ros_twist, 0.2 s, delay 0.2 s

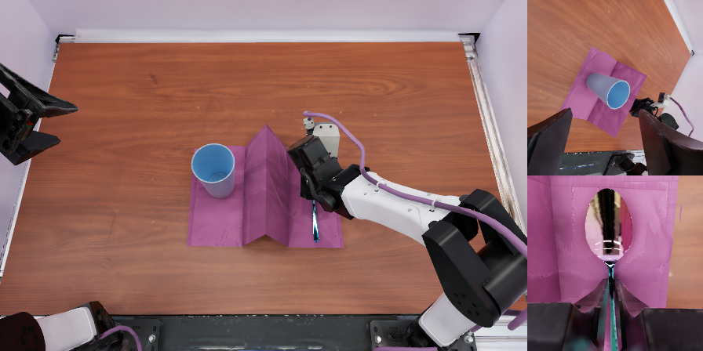R 326 -108 21, 57 1 -82, 0 -100 -1, 6. L 317 328 312, 64 -27 -72, 45 -62 64, 64. Camera 1 2 851, 38 0 -92, 0 -100 0

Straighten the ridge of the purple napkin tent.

right_twist: {linear: {x: 0.022, y: 0.015, z: 0.055}, angular: {x: 0.07, y: -0.13, z: 0.00}}
right_gripper: {position: 0.026}
left_twist: {linear: {x: 0.000, y: 0.000, z: 0.000}, angular: {x: 0.00, y: 0.00, z: 0.00}}
left_gripper: {position: 0.064}
